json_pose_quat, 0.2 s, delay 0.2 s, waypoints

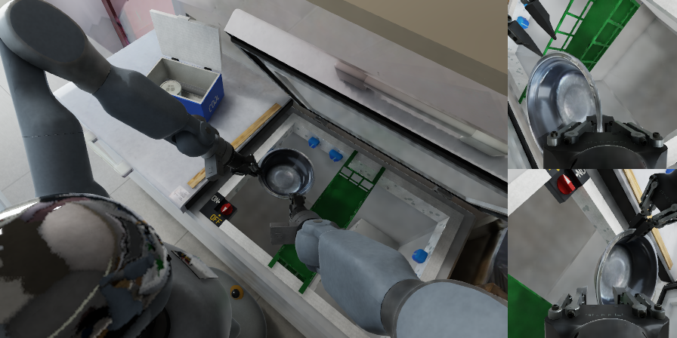R 427 -20 107, 45 46 -77, 54 54 64, 36. L 450 114 73, 44 -43 -79, -56 56 -61, 9. Camera 117 -136 883, 36 31 -88, 65 -76 0
{"right": {"position": [0.427, -0.020, 0.107], "rotation": [0.128, 0.360, 0.868, 0.316], "gripper": 0.036}, "left": {"position": [0.450, 0.114, 0.073], "rotation": [0.125, -0.363, 0.874, -0.300], "gripper": 0.009}}

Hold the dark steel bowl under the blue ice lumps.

{"right": {"position": [0.441, -0.010, 0.087], "rotation": [0.129, 0.360, 0.868, 0.316]}, "left": {"position": [0.451, 0.114, 0.073], "rotation": [0.128, -0.368, 0.872, -0.297], "gripper": 0.000}}
